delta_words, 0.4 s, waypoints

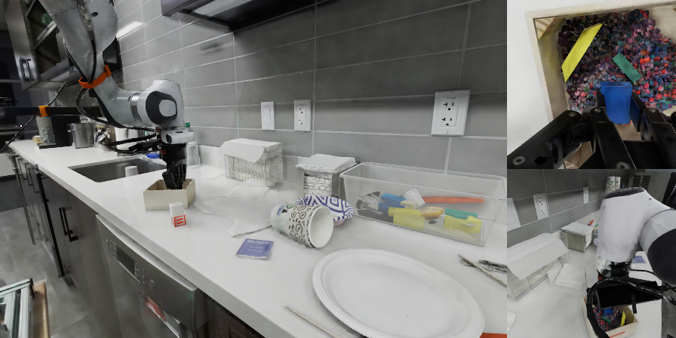R -255 262 785, 0 100 -1, 11 1 99, 28. Camera 294, -1 23 97, 100 4 0

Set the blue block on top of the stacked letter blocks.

R right 4 up 67 near 19 ccw 6 close 28
